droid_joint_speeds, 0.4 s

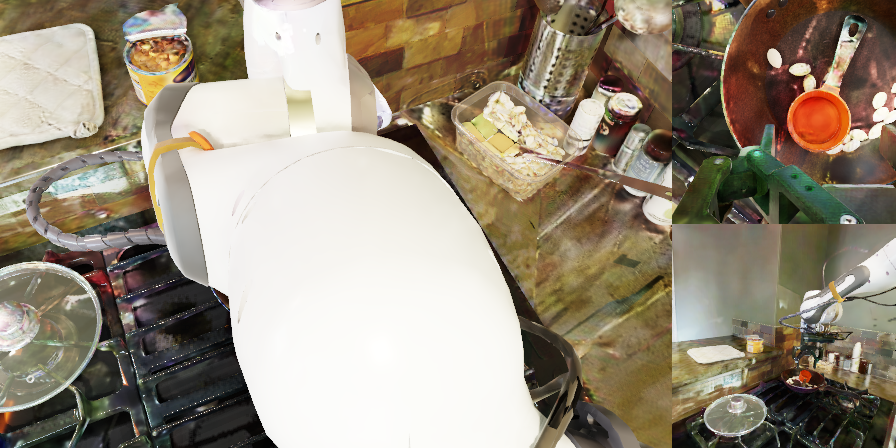R joints -15 11 1 -113 0 125 26, 577 -143 134, -1 0 -100, 65 76 -1, 78. Camera 152 -6 815, 51 -21 -83, -38 -93 0

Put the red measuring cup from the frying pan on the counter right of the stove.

[0.00, 0.08, 0.00, -0.03, 0.00, 0.11, 0.00, 0.11]
